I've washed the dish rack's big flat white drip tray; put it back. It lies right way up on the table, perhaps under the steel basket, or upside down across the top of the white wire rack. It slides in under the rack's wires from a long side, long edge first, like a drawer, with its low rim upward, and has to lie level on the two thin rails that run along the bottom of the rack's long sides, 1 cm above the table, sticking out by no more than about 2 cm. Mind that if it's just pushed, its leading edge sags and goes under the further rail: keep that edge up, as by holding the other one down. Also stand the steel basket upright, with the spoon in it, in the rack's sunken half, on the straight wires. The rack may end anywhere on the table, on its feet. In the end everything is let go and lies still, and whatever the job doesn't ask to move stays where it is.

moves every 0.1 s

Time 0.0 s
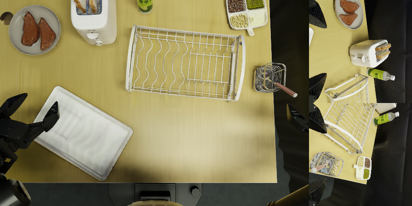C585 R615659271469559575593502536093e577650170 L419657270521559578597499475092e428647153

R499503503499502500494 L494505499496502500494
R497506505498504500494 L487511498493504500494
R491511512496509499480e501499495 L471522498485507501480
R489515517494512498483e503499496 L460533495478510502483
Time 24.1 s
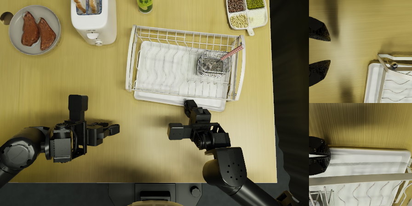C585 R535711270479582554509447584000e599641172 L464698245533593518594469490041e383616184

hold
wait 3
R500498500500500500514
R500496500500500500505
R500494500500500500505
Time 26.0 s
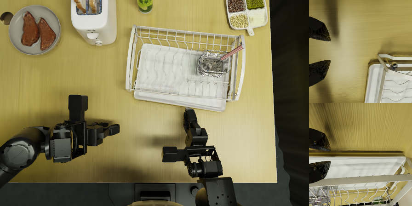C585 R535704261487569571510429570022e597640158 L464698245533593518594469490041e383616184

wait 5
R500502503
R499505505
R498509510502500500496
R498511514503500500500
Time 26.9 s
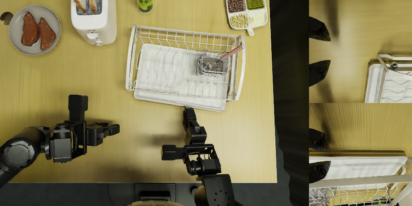C585 R534707263487567573510428568021e596641159 L464698245533593518594469490041e383616184

R499510511502501499495
R500506508
R499503505501500500481
R499502502500500501482
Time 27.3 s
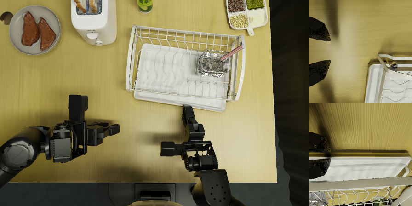C585 R534709266488566574510426567010e594642160 L464698245533593518594469490041e383616184

R500500501500500500489
R500501500500500500492
R500502500502500500492
R499503501505499500492
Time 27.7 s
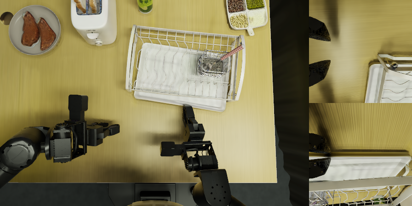C585 R534709266488564576510425565009e594642160 L464698245533593518594469490041e383616184

R499504500506498499492
R501505500506498499492
R501504501504497499492
R502503502503497499492
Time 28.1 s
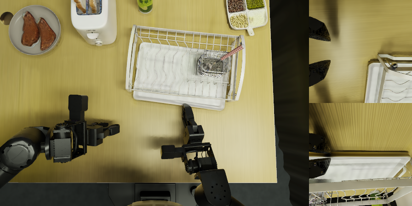C585 R533710267486558580507420559009e595641158 L464698245533593518594469490041e383616184

R502503501
R502502500
R501502500
R501502500
R501502500
R501502500
R501502499
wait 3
R502501502
R502501505
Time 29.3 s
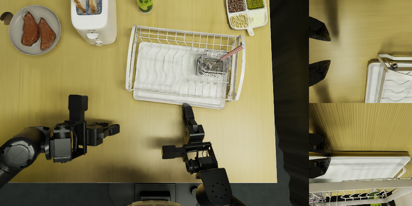C585 R534710268485557581506419558009e596641159 L464698245533593518594469490041e383616184

R504501512
R504500516499499501492
R505500518
R506500517
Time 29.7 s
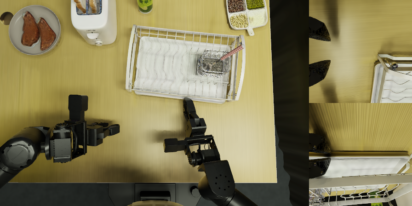C585 R535710274484557580506419559009e596641163 L464698245533593518594469490041e383616184

R504500512498500500492
R502501508497500500492
R500500500500500500492
R500500500500500500492
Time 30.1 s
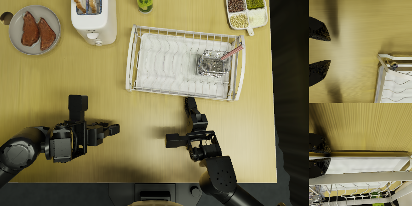C585 R536710276484559579506420560009e596642165 L464698245533593518594469490041e383616184

R498501492
R498501493
R497501495
R497501496
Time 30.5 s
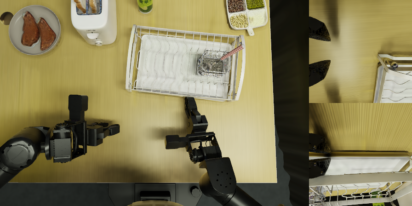C585 R536710275484558580506420559009e596642164 L464698245533593518594469490041e383616184

R497501496
R497501496500499500514
R497500496500499500505
R497500496
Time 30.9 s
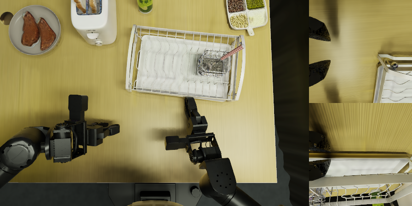C585 R536710274484558580506420560015e597641163 L464698245533593518594469490041e383616184

R498498498
R498495495
R499493492
R498493491500500500495
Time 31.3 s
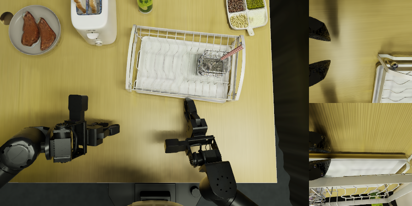C585 R535710271484559579506421560013e597641162 L464698245533593518594469490041e383616184

R498494491501500500495
R498498494501500500493
R500503496
hold
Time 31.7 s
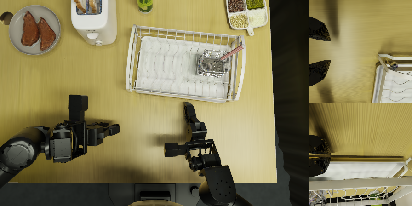C585 R535710268484559579506421561003e597640160 L464698245533593518594469490041e383616184

hold
R499498503
R499498503
R500498502
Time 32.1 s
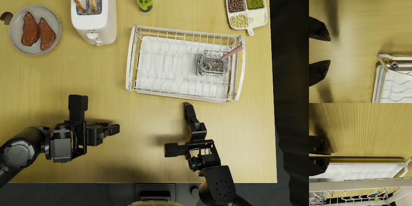C585 R535710269484559579506420560002e597640160 L464698245533593518594469490041e383616184

R500498502
R500498502
R500498502
R500498502
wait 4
R501499504500500500496
R501499507
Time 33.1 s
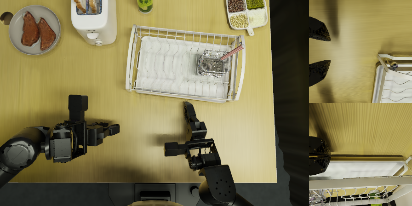C585 R535709270484558580506420560000e597640161 L464698245533593518594469490041e383616184

R502500510
R502501509
R502502508
R502502507
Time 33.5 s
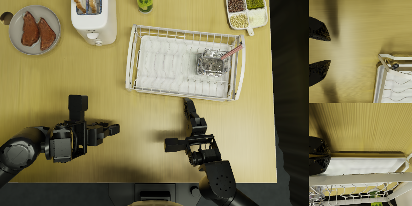C585 R535709273483558580506420560000e597641163 L464698245533593518594469490041e383616184

R503502506
R503502505
R503503503
R503503501
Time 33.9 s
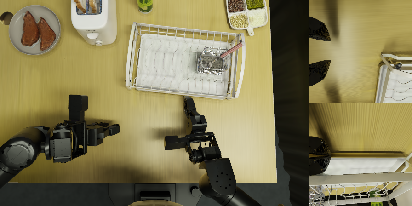C585 R535709275483558580506420559000e597641164 L464698245533593518594469490041e383616184

R503503500
R503503500
R503503500
R502502499
R502501499
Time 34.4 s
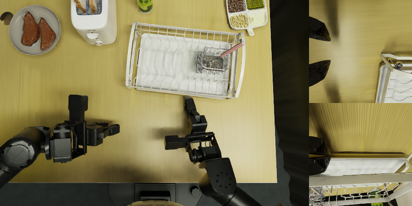C585 R535709275484558580506420560000e597641164 L464698245533593518594469490041e383616184

R502501500
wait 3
R501499498
R500498496
R497495496
R495494496
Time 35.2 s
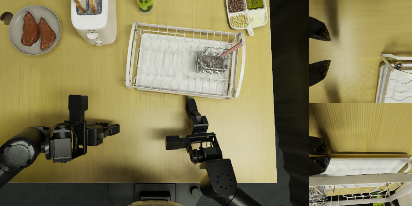C585 R537709275485559580506420560000e597641164 L464698245533593518594469490041e383616184

R496496499
R496498501
R496499504
R497500506
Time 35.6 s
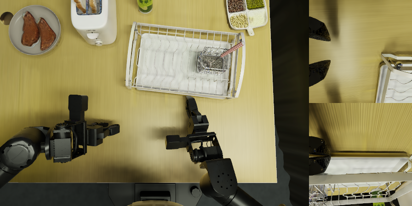C585 R537709275485559579506420560000e597641164 L464698245533593518594469490041e383616184

R497500507
R497500506
R497500504
R497499502
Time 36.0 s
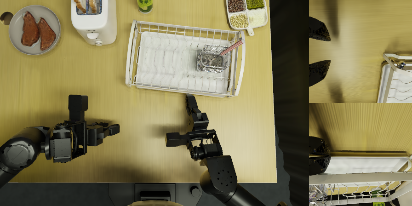C585 R536709277484559580506420560000e597642165 L464698245533593518594469490041e383616184

R497498499
R497497496
R496493492
R494491487
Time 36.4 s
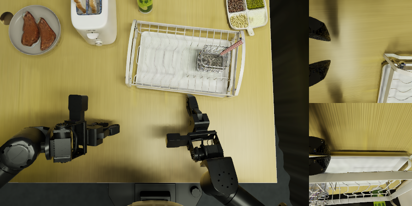C585 R537707276485559580506420560000e597641165 L464698245533593518594469490041e383616184

R493494490
R493498494
R495499497
R495499498
R495499498
R495498498
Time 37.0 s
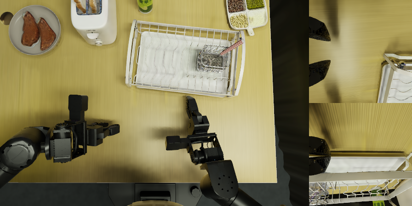C585 R536706275485559579506420560000e598641163 L464698245533593518594469490041e383616184

R496498498
R497500498
hold
hold
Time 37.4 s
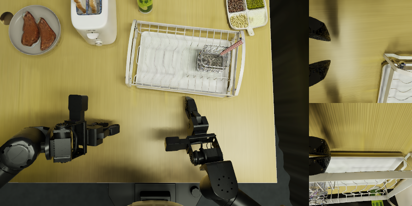C585 R536706274484559579506420560000e598640163 L464698245533593518594469490041e383616184

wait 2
R501497496
R501494492
R504484479500500500514
R506476468500500500510
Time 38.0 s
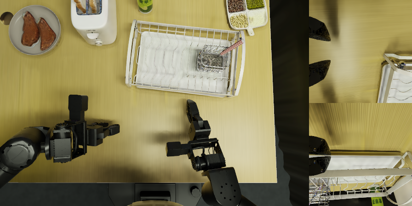C585 R537701269484558580506420559004e601638159 L464698245533593518594469490041e383616184

R507471458499500501532
R507468454499500501526
R504476465499500500527
R502485476499500500515
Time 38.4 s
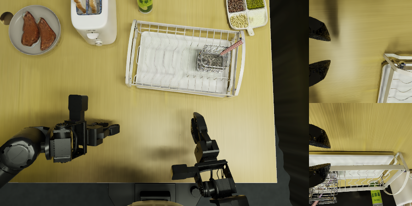C585 R540690254484558580506420559036e608630151 L464698245533593518594469490041e383616184

R502493489499500501508
R501499496
hold
hold
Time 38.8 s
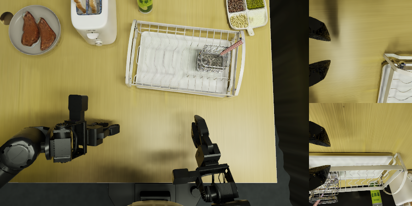C585 R540689252483559579506420560040e609628150 L464698245533593518594469490041e383616184

hold
hold
hold
hold
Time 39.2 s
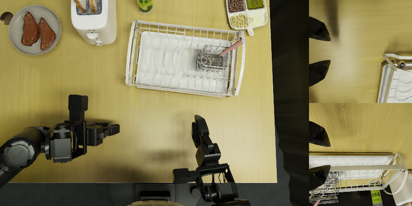C585 R540689253484559579506420560040e609628150 L464698245533593518594469490041e383616184

hold
hold
hold
hold
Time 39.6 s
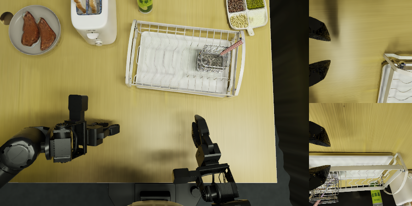C585 R540689253484559579506420560040e609628150 L464698245533593518594469490041e383616184

hold
hold
hold
hold
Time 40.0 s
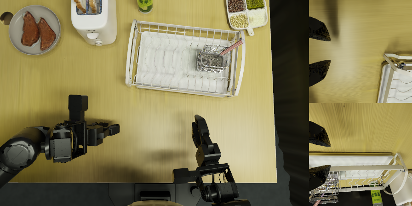C585 R540689253484559579506420560040e609628150 L464698245533593518594469490041e383616184

done
